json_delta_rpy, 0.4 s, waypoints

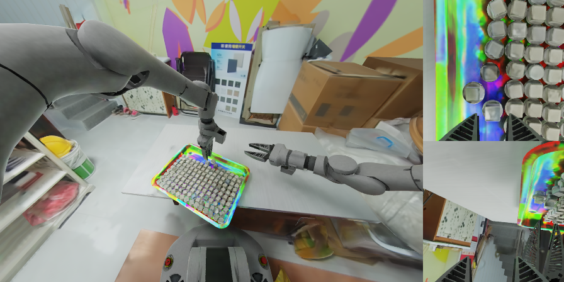R 525 -175 174, 62 72 -30, -78 59 -20, 44. L 555 40 87, -1 0 -100, -87 49 1, 28. Base. Camera 51 25 646, 75 -1 -66, -1 -100 0

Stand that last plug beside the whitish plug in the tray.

{"right": {"position": {"x": -0.1, "y": 0.2, "z": 0.1}, "rotation": {"roll": 0.0, "pitch": -0.1, "yaw": 0.0}, "grip": 0.38}, "left": {"position": {"x": 1.4, "y": -1.5, "z": 42.9}, "rotation": {"roll": -0.2, "pitch": 0.1, "yaw": 0.0}, "grip": 0.28}}
